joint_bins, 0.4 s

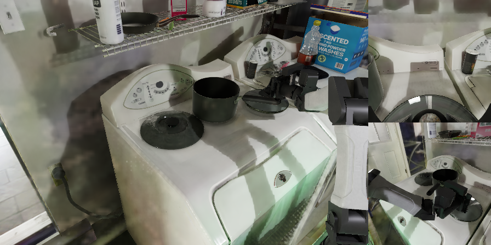R joints -43 127 86 34 -39 -5, 513 -334 67, 99 -7 -10, -7 -100 0, 51. Camera -25 518 583, 64 -50 -58, -61 -79 0

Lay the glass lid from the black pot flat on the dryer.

128 128 128 127 127 128 35
